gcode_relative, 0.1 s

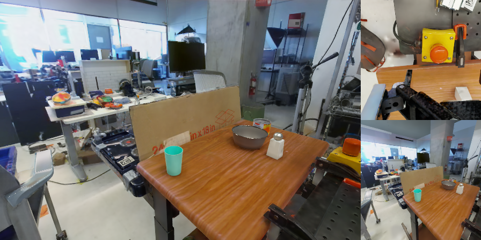R 312 -183 178, 2 -1 -100, 0 100 -1, 88. Camera 255 423 294, 76 -56 -33, -59 -81 -1

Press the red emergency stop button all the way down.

M2
